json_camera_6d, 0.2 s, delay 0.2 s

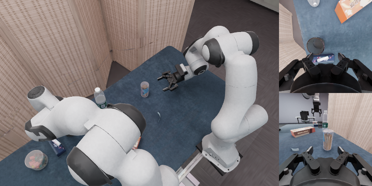R 145 -57 1246, -91 41 5, -33 -80 50, 85. L -411 181 988, -2 56 83, 59 67 -45, 85. Camera 1091, 0 -56 -83
{"right": {"position": [0.145, -0.057, 1.246], "rotation": [-0.247, -0.433, -0.867, -0.332, -0.803, 0.496], "gripper": 0.085}, "left": {"position": [-0.411, 0.181, 0.988], "rotation": [0.809, -0.478, 0.342, 0.588, 0.674, -0.448], "gripper": 0.085}}

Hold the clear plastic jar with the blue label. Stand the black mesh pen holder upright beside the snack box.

{"right": {"position": [0.143, -0.057, 1.257], "rotation": [-0.248, -0.478, -0.843, -0.293, -0.792, 0.535], "gripper": 0.085}, "left": {"position": [-0.421, 0.183, 0.999], "rotation": [0.814, -0.480, 0.326, 0.580, 0.679, -0.450], "gripper": 0.085}}
